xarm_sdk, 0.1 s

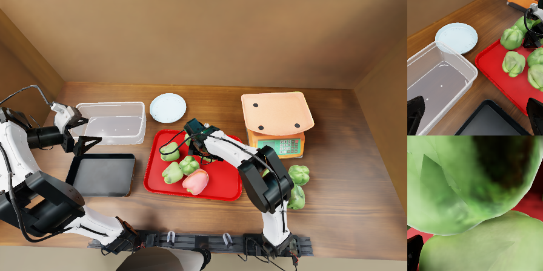R 349 -16 43, 25 -5 -97, -18 -98 0, 95. L 318 375 272, 54 -60 -59, -73 -69 3, 96. Camera -4 -12 845, 48 2 -88, 3 -100 0
right.set_servo_cartesian([348.6, -15.6, 42.7, 179.9, -15.0, -10.5])
right.set_gripper_position(838)
left.set_servo_cartesian([318.0, 374.8, 271.9, 177.5, -53.9, -44.6])
left.set_gripper_position(849)

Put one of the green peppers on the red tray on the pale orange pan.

right.set_servo_cartesian([347.4, -22.6, 38.0, 179.3, -14.3, -10.2])
right.set_gripper_position(846)
left.set_servo_cartesian([318.1, 374.8, 272.1, 177.5, -53.9, -44.6])
left.set_gripper_position(850)
